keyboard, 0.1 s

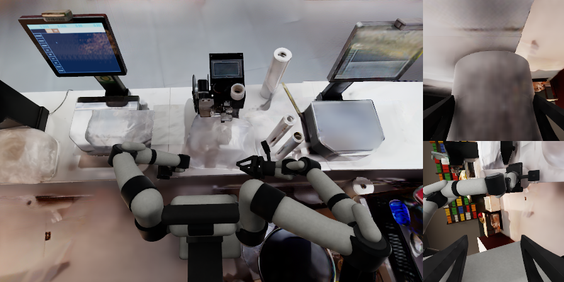R 113 848 208, -92 35 17, 34 94 -7, 58. L -294 1143 263, -62 78 -6, 6 -2 -100, 83. Camera 1208, -1 94 35, 100 1 0

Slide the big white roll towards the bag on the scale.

L> a6 s3 i1 e2 x2
